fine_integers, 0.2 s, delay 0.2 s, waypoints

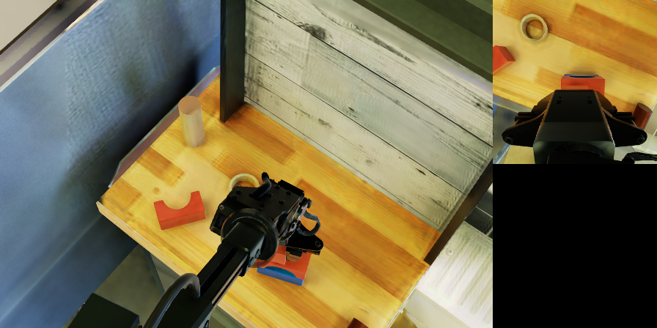R 306 78 99, 14 6 -99, 39 -92 0, 29. Camera 75 -68 843, 35 28 -89, 64 -77 0
30576,7752,9887,-30376,-6136,-2307,2894

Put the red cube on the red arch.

31454,6975,8910,-30392,-5888,-2732,0
